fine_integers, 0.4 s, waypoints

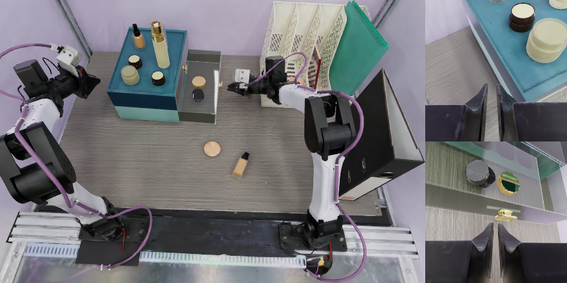R 512 -44 89, 23 92 -31, 87 -5 50, 7. L 438 405 194, 86 -44 -26, -47 -88 -8, 9. Camera -128 7 834, 48 1 -88, 4 -100 1
51182,-4355,8925,-13217,-18020,-15022,742,43777,40462,19383,22360,-6369,17475,853

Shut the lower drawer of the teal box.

50203,-4673,7312,-12755,-18131,-15325,844,44714,40364,15050,21325,-6853,16716,880
